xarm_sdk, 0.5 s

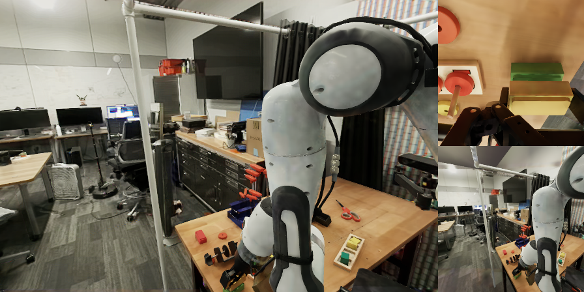R 476 57 49, 40 -7 -92, 14 99 -2, 63. Camera 125 468 606, 69 -69 -24, -71 -70 -2
arm.set_servo_cartesian([475.5, 56.7, 48.8, -178.8, 23.7, 172.6])
arm.set_gripper_position(650)

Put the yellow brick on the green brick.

arm.set_servo_cartesian([479.2, 57.5, 36.0, -179.6, 23.8, 172.3])
arm.set_gripper_position(241)
